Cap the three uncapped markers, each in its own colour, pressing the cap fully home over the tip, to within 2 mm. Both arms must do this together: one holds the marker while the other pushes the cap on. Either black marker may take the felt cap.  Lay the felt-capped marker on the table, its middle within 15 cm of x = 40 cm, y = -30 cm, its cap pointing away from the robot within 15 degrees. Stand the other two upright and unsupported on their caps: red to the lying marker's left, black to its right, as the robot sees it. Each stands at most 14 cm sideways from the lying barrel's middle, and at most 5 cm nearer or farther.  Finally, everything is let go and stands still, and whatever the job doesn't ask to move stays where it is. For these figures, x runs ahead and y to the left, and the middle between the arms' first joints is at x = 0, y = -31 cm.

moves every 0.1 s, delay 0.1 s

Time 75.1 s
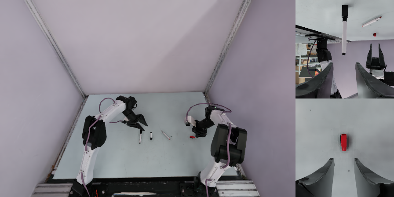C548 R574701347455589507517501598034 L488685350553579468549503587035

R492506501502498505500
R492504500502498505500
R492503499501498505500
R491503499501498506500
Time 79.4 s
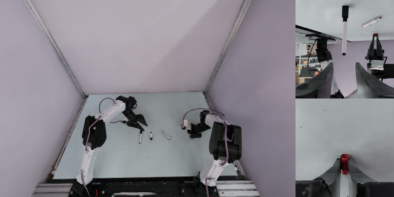C548 R568711348451587509516499599011 L488685350553579468548503587035

R501473499
R499466503502501500490
R497460508505502499490
R486463509508505498490
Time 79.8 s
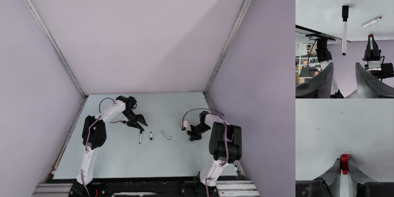C548 R566709342450586501516508598011 L488685350553579468548503587035

R475470506508508498490
R465479501507511498490
R462486497506514498490
R463489501507516498490
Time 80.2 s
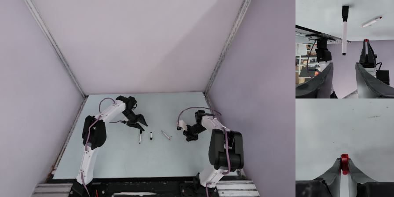C548 R557704338451587502519508598011 L488685350553579468548503587035

R478488511509514498490
R478488514510515498490
R476489514511515498490
R468490509510516498490
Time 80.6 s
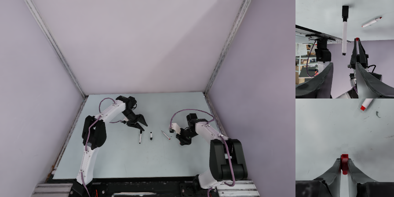C548 R546704332452588506529510595011 L488685350553579468548503587035

R472488512511513498490
R472486516511515499490
R471487516511517499490
R465488512511518499490
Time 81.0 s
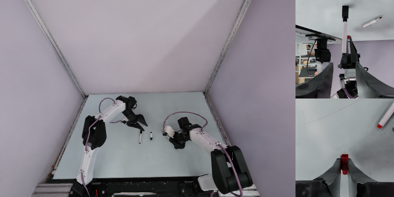C548 R536704327455589509537509592011 L488685350553579468548503587035

R470487514511515500490
R469485517512517501490
R466485518512518501490
R459486514512519501490
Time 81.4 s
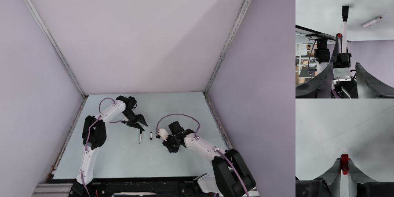C548 R526705321460591513547508588011 L488685350553579468548503587035

R464485515512515502490
R464484517512517503490
R462485517512519504490
R455485514512519504490
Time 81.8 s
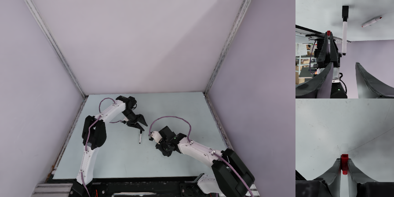C548 R517705317463591517554506584011 L488685350553579468548503587035

R458485515512516504490
R456483518512517505490
R451479521513518507490
R444476521513518508490
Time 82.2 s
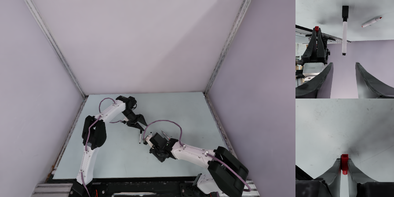C548 R508708311471593522563502578011 L488685350553579468548503587035

R441477518513517509490
R447479519512517509490
R457479522512515509490
R465485524512512509490
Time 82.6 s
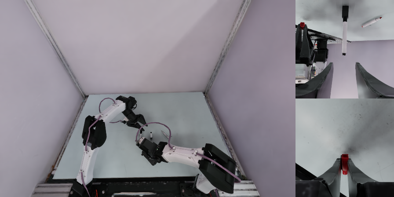C548 R497708307474593526570500572011 L488685350553579468548503587035

R470489526512510510490
R472492526511508510490
R473491525511506509490
R476491524510504509490
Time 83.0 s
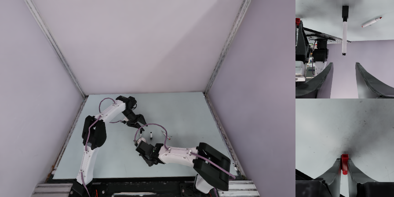C548 R495710308475593528574499568011 L488685350553579468548503587035

R479492523510503508490
R480493523510503508490
R482495522510503508490
R483494521509503507490
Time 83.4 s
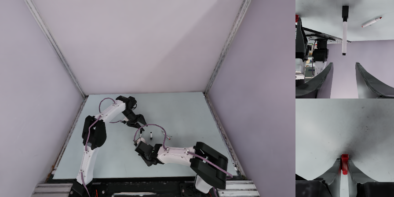C548 R493711309474592530574500567011 L488685350553579468548503587035

R485495520509502506490
R486497519508502505490
R486497519508502505490
R486497518508502505490
R487497518508502505490
R486497519508502505490
R487497518508502505490
R487497518508502505490
R487497518508502505490
R486497518508502505490
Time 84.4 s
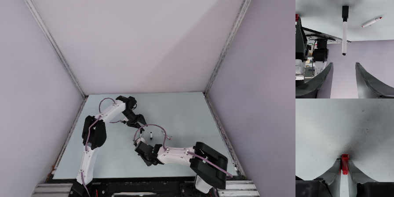C548 R493711309473591531574500567011 L488685350553579468548503587035

R487497519508502506490
R487497518508502506490
R487497518507502505490
R487497518507502505490
R487497518507502505490
R500500500500500500490
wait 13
R500500501501500500524 L500500499501501500500
R500500501501500500524 L500500498501502499500
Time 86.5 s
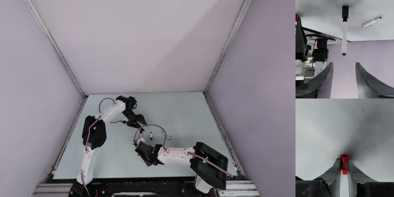C548 R493711309473591531574500567012 L488685350553579468548503587035

R500499501501500500522 L500499495504507498500
R504498504 L501498492506511496500
R505490503 L501497489509516494500
R506481502 L501497485511520493500
